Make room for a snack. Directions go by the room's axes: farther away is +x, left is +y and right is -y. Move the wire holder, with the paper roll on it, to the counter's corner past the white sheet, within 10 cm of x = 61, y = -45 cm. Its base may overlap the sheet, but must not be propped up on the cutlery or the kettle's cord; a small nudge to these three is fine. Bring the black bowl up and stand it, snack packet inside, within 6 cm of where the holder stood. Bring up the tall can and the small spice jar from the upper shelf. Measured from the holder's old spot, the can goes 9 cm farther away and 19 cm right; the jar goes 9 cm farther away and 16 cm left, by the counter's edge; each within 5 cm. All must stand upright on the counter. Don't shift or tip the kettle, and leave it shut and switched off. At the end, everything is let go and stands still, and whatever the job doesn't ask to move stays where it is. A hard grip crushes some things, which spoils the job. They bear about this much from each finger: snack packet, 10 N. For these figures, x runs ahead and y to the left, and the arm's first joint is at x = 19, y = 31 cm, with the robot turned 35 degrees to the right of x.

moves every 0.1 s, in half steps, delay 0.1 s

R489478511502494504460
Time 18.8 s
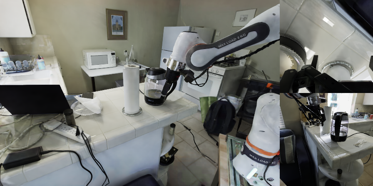C525 R534588422478597508463500407088e651493362

R478458524501488508460
R460424542503478512460
R444400557500470518460
R434384564500466520462
R427382567498462520472
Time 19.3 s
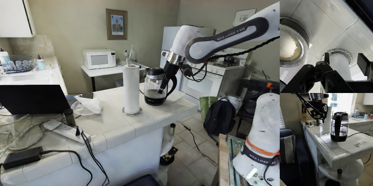C525 R529578427471595508472500404048e650493364

R417380572498460522482
R406378577496456524492
R400390579496456524500
R396400580498456524500
R397432570500462522500
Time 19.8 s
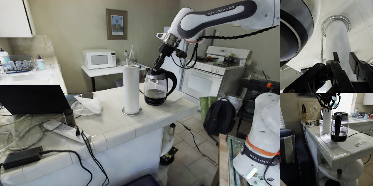C525 R516556440455589498496496400025e644492371

R402456561502468522500
R399484553504470522500
R397502546504470524500
R402516537504470522500
R409526529502472520500
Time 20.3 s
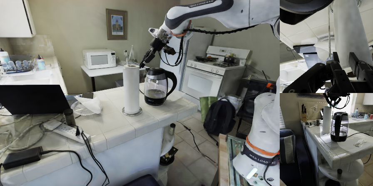C525 R500550449443581489516497401025e629494378

R434518522503480514500
R458506516503486508500
R479492512504492504500
R489482509502494504500
R495482506
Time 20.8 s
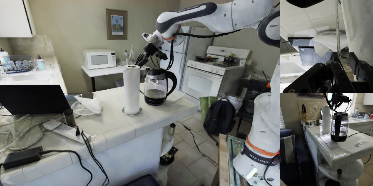C525 R491555452440578484524499403025e620496382

R496486504
R498492504
R498496504
R498500504
hold
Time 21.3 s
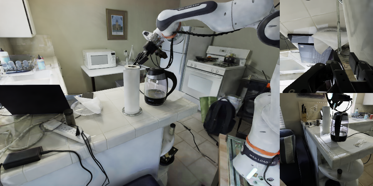C525 R490553452439577483526500404025e620497382

hold
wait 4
R498504496
R495510493
R491514493
R489518493
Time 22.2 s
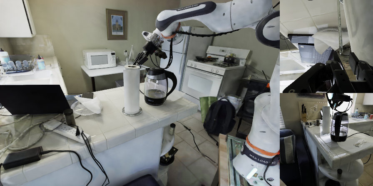C525 R490553453439577483527500404025e619497382

R487520493
R485520493
R484518494
R484518494
R484516496
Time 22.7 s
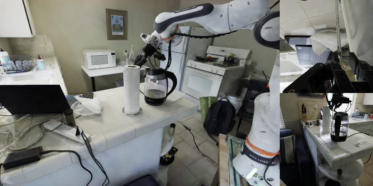C525 R488556451440577481528498404025e617497383

R482516498504504502500
R482518498504506502500
R480520498504506502500
R480522496504504502500
R480524496
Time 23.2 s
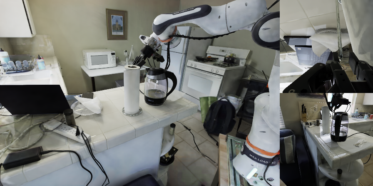C525 R486559451439577481527498404025e616498383

R480522494
R482518494
R482518494
R482518494
R481518492
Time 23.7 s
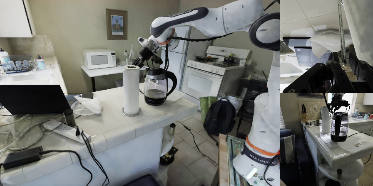C525 R484562450439577481527498404025e614499383

R479520492
R481518492
R484514494504504502500
R488508497504504502500
R490504497504504502500
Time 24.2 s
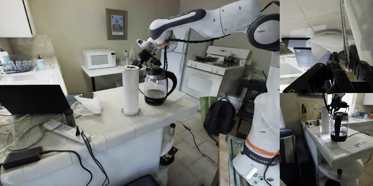C525 R483564450439577481527498404025e613499384

R490502497504504502500
R492502497504504502500
R494504495
R499504494
R503504494
